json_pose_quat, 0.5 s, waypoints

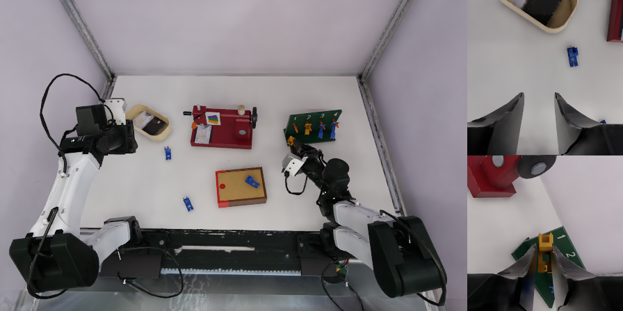R 293 -203 145, 79 61 -8, 40 -42 82, 14. L 274 331 176, 67 0 -74, 0 -100 0, 35. Camera -147 -22 874, 48 2 -88, 2 -100 -1
{"right": {"position": [0.293, -0.203, 0.145], "rotation": [0.103, 0.508, 0.529, 0.671], "gripper": 0.014}, "left": {"position": [0.274, 0.331, 0.176], "rotation": [0.000, -0.934, 0.001, -0.358], "gripper": 0.035}}

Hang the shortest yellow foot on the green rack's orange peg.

{"right": {"position": [0.324, -0.229, 0.110], "rotation": [0.095, 0.261, 0.711, 0.646], "gripper": 0.000}, "left": {"gripper": 0.036}}
